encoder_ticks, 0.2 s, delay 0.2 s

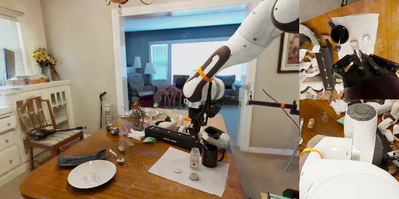R joints -27 2 -10 -136 3 139 -33, 407 -298 158, 1 1 -100, 11 99 1, 15. Camera 225 542 535, 45 -87 -20, -89 -46 -1
1745,2067,1936,504,2086,3635,1672,15

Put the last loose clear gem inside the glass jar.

1750,2094,1937,484,2080,3683,1762,0
